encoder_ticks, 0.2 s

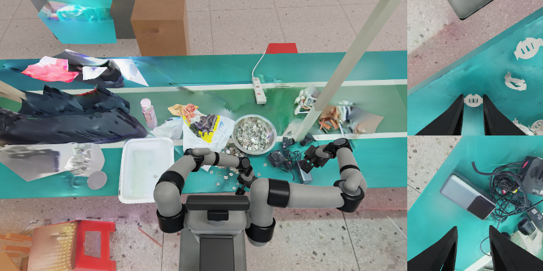R joints -51 89 -61 -84 -35 -52 -43, 304 -491 202, 0 0 -100, 72 70 -1, 33. L joints -51 -18 -102 -61 -51 -30 -53, 255 -186 12, 1 0 -100, 53 85 1, 20. Camera -159 29 1352, 48 2 -88, 0 -100 -2
1464,3056,1357,1089,1648,1457,1557,33,1468,1847,889,1358,1473,1707,1441,20

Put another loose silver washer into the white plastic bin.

1464,3056,1357,1089,1648,1457,1557,34,1452,1857,895,1335,1485,1709,1432,13
